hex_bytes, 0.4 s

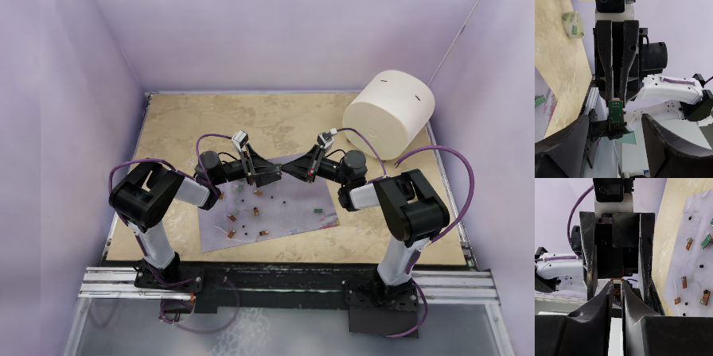R 33 739 448, -92 -3 39, 3 99 14, 7. L 3 741 433, 97 -4 26, 0 -99 -14, 53. Camera 915, -3 87 48, 100 3 0

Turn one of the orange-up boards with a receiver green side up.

7FF8068007F87FF80AFFF8008008007FE803809DD4
